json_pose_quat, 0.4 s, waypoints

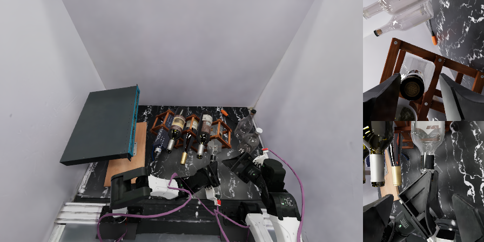R 184 -217 225, 79 36 -50, -14 -69 -71, 84. L 215 -155 133, 52 -79 -31, 7 40 -91, 53. Camera -83 27 875, 63 -1 -78, 2 -100 3
{"right": {"position": [0.184, -0.217, 0.225], "rotation": [0.320, -0.835, 0.233, -0.382], "gripper": 0.084}, "left": {"position": [0.215, -0.155, 0.133], "rotation": [0.248, -0.120, 0.800, -0.533], "gripper": 0.053}}

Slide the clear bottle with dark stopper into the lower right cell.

{"right": {"gripper": 0.086}, "left": {"position": [0.254, -0.172, 0.138], "rotation": [0.245, -0.107, 0.798, -0.540], "gripper": 0.013}}
